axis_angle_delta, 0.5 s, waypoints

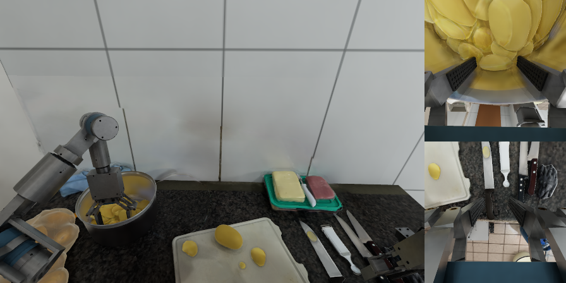R 289 -388 140, 26 0 -97, 0 -100 1, 52. L 473 304 64, -20 -3 -98, 15 -99 1, 80. Base. Camera 43 4 641, 87 -2 -50, -2 -100 0

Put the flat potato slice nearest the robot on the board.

right position: 0.1 0.0 0.1; gripper: 5.4
left position: 0.0 0.2 -0.2; rotation: 0.56 0.10 0.82 0.2; gripper: 8.0
base: 0.0 0.0 0.0
